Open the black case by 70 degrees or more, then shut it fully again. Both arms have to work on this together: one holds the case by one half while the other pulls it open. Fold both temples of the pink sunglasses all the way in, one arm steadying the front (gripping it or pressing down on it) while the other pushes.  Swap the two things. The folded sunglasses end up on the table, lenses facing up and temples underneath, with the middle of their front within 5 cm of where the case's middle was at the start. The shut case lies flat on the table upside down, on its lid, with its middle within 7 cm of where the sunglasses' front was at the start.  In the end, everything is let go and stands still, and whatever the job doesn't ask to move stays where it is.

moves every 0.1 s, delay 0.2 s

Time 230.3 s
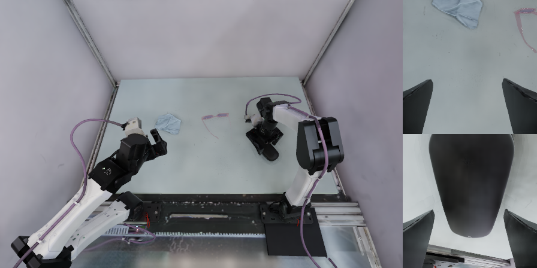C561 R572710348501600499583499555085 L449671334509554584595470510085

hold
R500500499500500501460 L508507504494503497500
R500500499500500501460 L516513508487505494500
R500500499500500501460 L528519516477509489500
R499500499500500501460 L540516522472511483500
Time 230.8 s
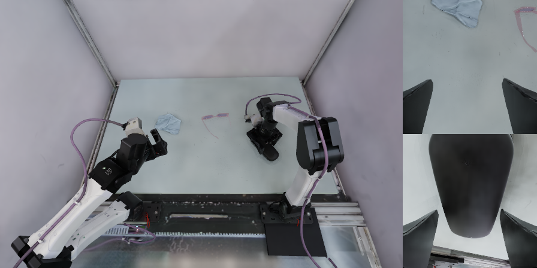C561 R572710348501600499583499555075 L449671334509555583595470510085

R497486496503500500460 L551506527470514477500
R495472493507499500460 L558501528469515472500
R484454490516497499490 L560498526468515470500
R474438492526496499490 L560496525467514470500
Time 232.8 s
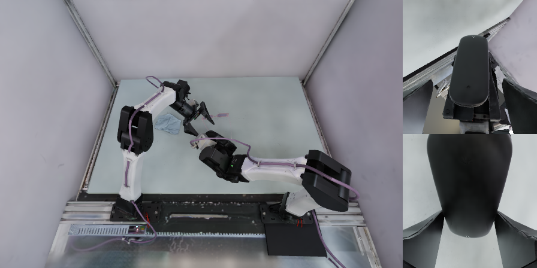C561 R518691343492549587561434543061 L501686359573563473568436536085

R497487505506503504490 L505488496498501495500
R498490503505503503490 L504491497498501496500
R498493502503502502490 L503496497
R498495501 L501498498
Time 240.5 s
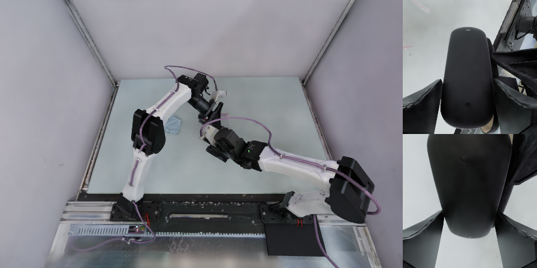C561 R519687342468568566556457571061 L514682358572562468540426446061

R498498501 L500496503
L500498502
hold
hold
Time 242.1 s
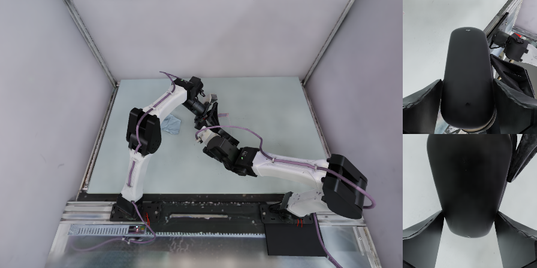C561 R518686343479558579561445557061 L511682355573560468559421487061

R502503503512509497490 L500500492476480506490
R502503501509506498490 L500503492482486504490
R502501500507504498490 L501501495489491502490
R501501499505503499490 L501501496493495501490
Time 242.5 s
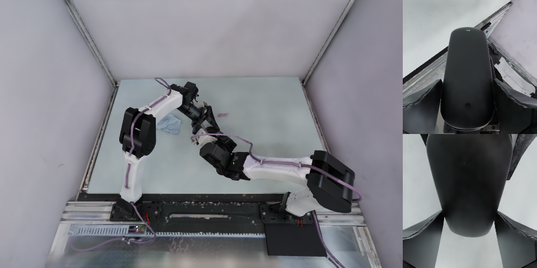C561 R517687345491547588564436542061 L509683353575558469566430528061

R501501499505502499490 L500500497496497500490
R500500498504502499490 L500501497498498500490
R500501498504501499490 L500501497
L499501497
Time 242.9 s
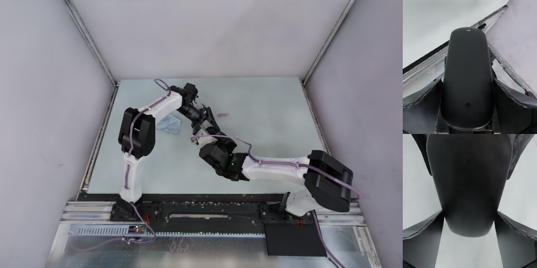C561 R518687345493545589565434539061 L510683352576558469565433535061

L499501498
hold
hold
hold
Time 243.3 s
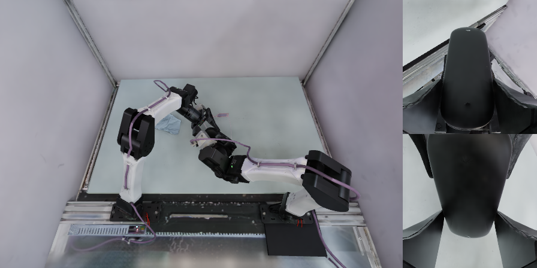C561 R518687344494542590565433536061 L509683351576557469565434537061

hold
R500500501499500500515
R500500501499500500515
R500500501499500500514
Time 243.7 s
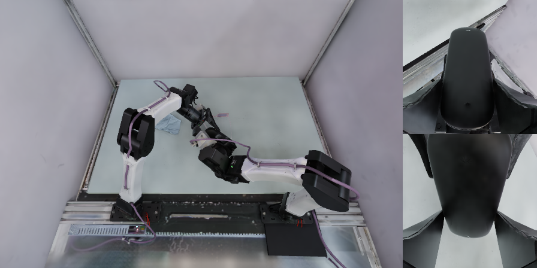C561 R518687344494542590564433536061 L509683351576557469565433537061

R502501501 L499499498
R504502501 L498499495497501500490
R504502501 L498499495497501500490
R504502500 L498499495497501500490
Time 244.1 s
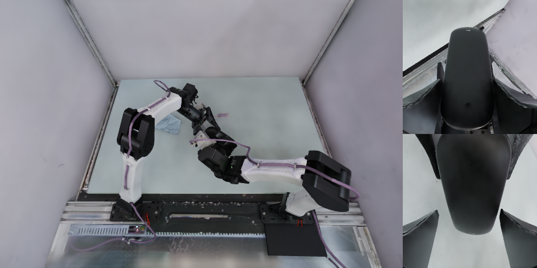C561 R517687344492541591565433536075 L510684353577558471564432535061

R505498488498500497500 L498499495497501500490
R507493477498500497500 L499499496
R511489476494496494500 L484495505509500503490
R515482479492493493500 L469491513520500506490
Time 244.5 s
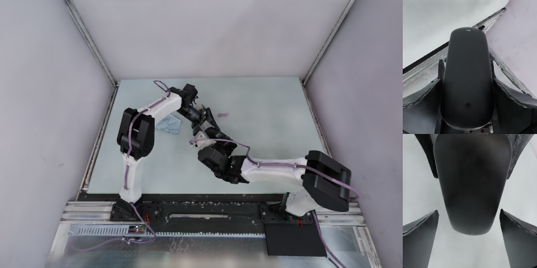C561 R517687343493543590563432537075 L510684352576558470565434537061

R523482507484485487500 L443484525537499512490
R527490529476476480500 L421476535550499516490
R523507549469469475500 L412474541558498520490
R510522553464462473500 L412478545561498522490
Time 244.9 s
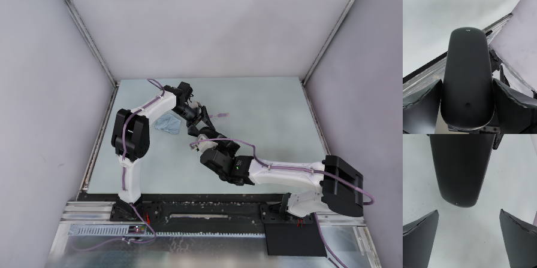C561 R519683338489549586557432546075 L504683353574563475568433530061

R486544548462458473500 L425491551562498524490
R471562543461458474500 L435500558562498525490
R466566538463460477500 L445504566563497525490
R467560536465464479500 L449501572565496524490
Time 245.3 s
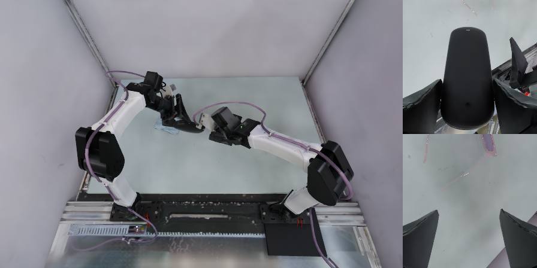C561 R525685363487577563527442577075 L475674362561577520579439495061

R471539535472469485500 L450496575566495524490
R477523534477475488500 L448490576567494523490
R483500525487482494500 L453488569561495521490
R485483518494488498500 L458486562556495518490
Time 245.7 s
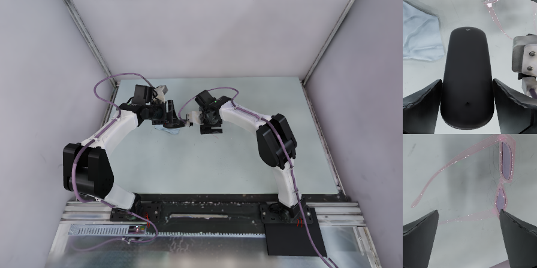C561 R512701381488593535491464593075 L462683371546571554589464471061

R495486501495492499500 L469484548544496514490
R500492494495495499500 L478484537533496510490
R505506489494497497500 L487478531524496506490
R506511489493498497500 L491479527519496504490
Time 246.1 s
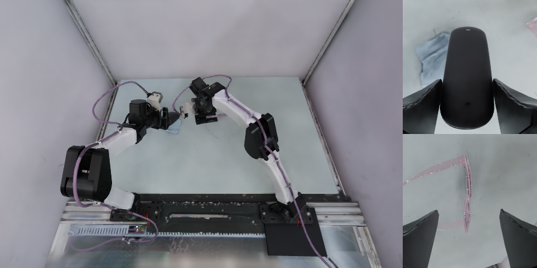C561 R505696390484593532481465592075 L451690379537554576592489463061

R504510492494498498500 L491482523515495502490
R503509493495499499500 L491485520512495502490
R502508495496499499500 L491488517510495502490
R502504497 L492489517509495502490
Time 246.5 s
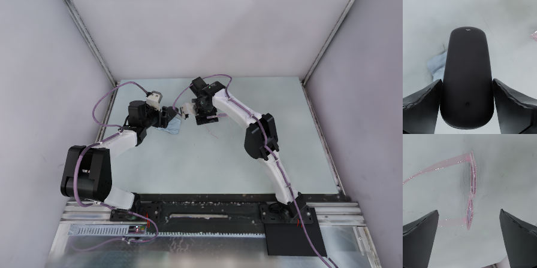C561 R506697389486595529479469592075 L451688382536547581592496461061

R502502499 L493489516509496501490
L495488513508497501490
L497487510507498500490
L499488507506499500490
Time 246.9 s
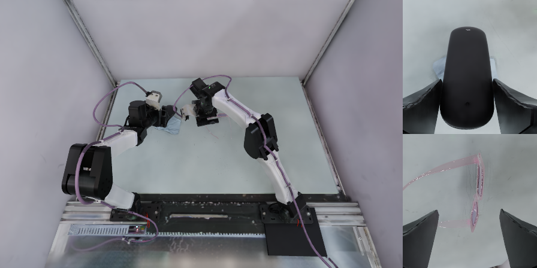C561 R506698387486596526478471593075 L449688384533545583593498464061

L501491504504500499490
L502494502
L502497500
L501499499
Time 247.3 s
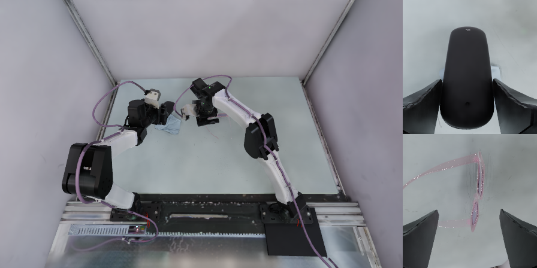C561 R507698388486596526478471593075 L448685387532541586594501465061

L502500499
L502500499
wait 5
R498506508502501503471
R497511515504502505471
R496515520505503506478
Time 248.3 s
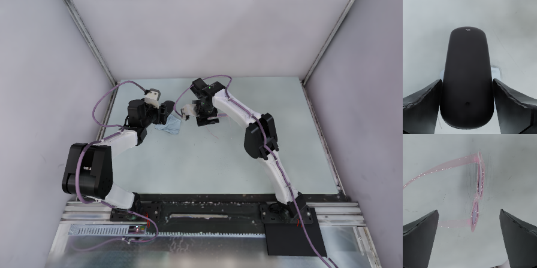C561 R507698388486596526478471593071 L448685387532540586594501465061

R496517518504503505500
R494516515503502504500
R494515510502501503500
R494513506
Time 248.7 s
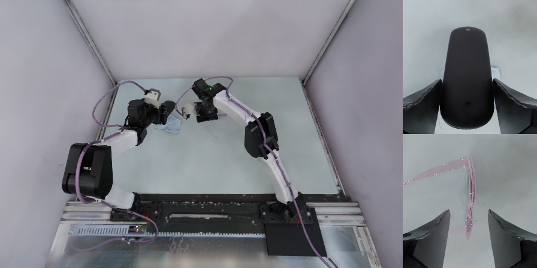C561 R507702392484594529480468593046 L448685387532540586594501465061

R495511505
R495511505
R496512505
R496512504
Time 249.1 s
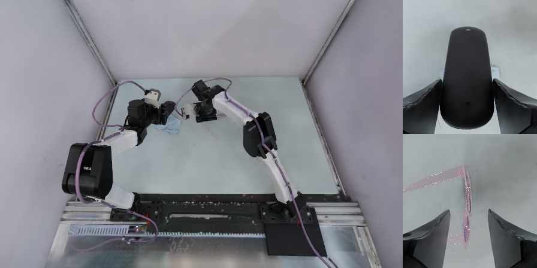C561 R505705394483594530481467592046 L448685387532540586594500465061

R497508503
R497502503
R497499503501501503500
R497499503
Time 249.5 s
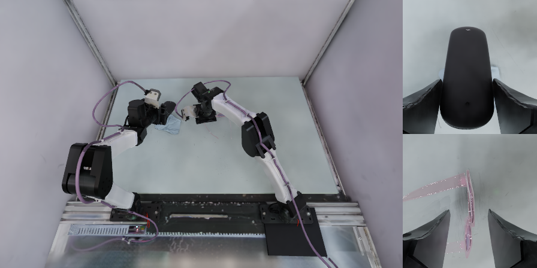C561 R505708394483594529481468593046 L448685386532541586594500465061

R498499503
R499499502
hold
hold
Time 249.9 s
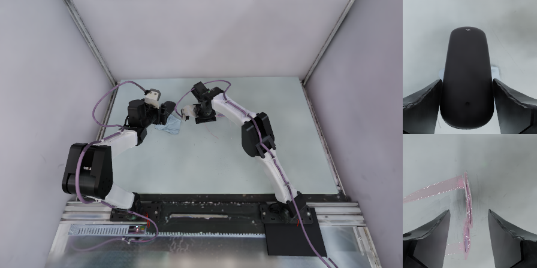C561 R504708395482594530481467592046 L448685386532541586594500465061

hold
R500498499
R500497500
R500497500
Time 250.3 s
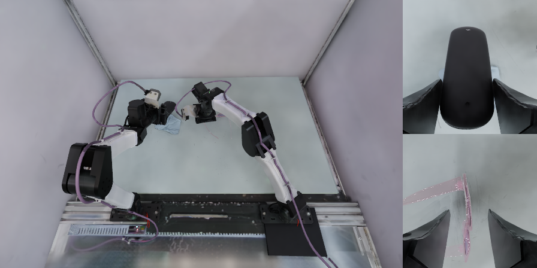C561 R504709395481594530482467592046 L448685386532541586594500465061

R500497500
R500496500
R500497500
R500497500
R500497500
R500497500
R500497500
R500497500
R500497500
R500497500
R500497500
R500497500
R500497500
R500497500501500500460
R500497500501500500460
R500497500501500500465
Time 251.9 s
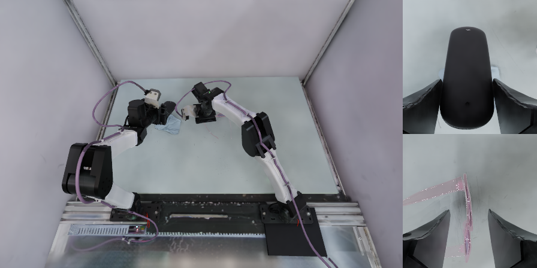C561 R504709395481594530482467593041 L448685386532541586594500465061

R500498500501500500494
R500501500500500499495
R500504500
R499505500
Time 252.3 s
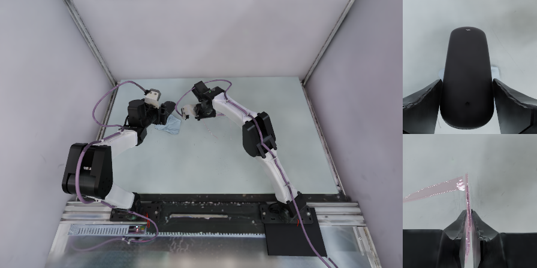C561 R505707395481593531482466592004 L448685386532541586594500465061

R507492499499501499496
R514479497498502499496
R530462497498505501496 L516497501503502498490
R545444499499508502496 L532496502505504496490
R566446497499512504496 L559497502508507493490
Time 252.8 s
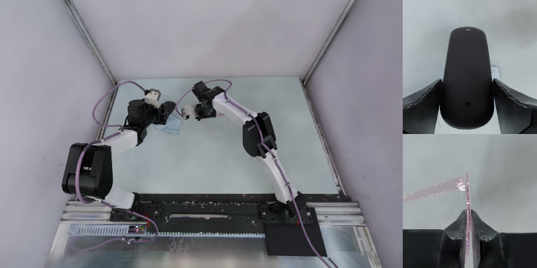C561 R505707394482594530482467593004 L448685386532540586594500465061

R582458491497515504496 L580500501510510490490
R591484480492516502496 L588509501510510489490
R589500479490515501496 L587515501509509488490
R583508479489514501496 L580521503510507488490
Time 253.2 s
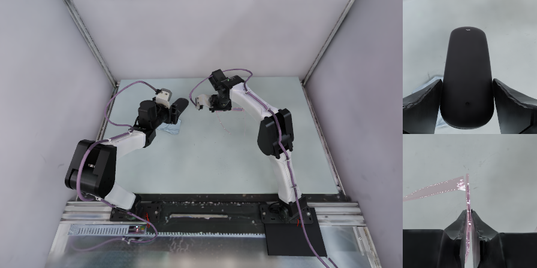C561 R527692393484594530495468595004 L467682386544531584589497454061

R578508479489513502496 L576521505511506488490
R566503481491510502496 L565519509512504488490
R556500481492507502496 L554516511512502489490
R535499484493503502496 L534505512511500490490
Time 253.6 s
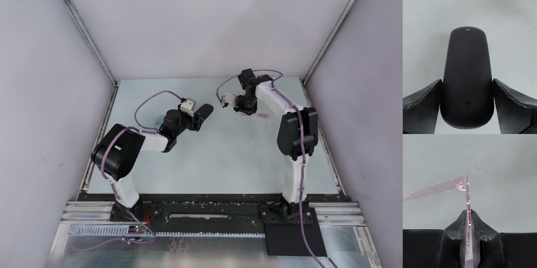C561 R556694387490597523514479597004 L494693384558524578581492442061

R520501485494500502496 L520497512509498492490
R506501488495498502496 L508492510507497494490
R500501490496497502496 L503492508506496496490
R497499491497497502496 L501499504503497498490
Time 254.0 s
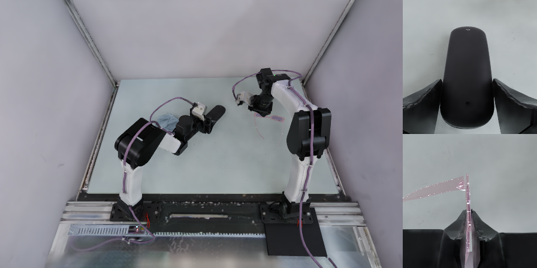C561 R569694385492598520523483596004 L506697385563515577578490438061

R497499492497497501496 L500506502
R497499492497497501496 L500508501
R497499492497497501496 L500508501
R498499494498497501496 L500508501
